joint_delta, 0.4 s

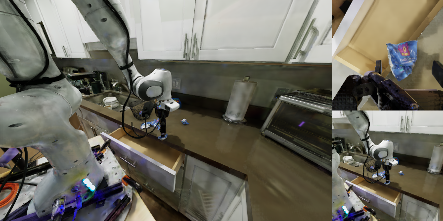R joints -27 -3 20 -157 2 154 31, 386 -56 58, -1 0 -100, 64 77 -1, 76. Camera 50 -421 448, 63 63 -45, 71 -70 1

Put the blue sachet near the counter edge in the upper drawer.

R491560498503452557557499
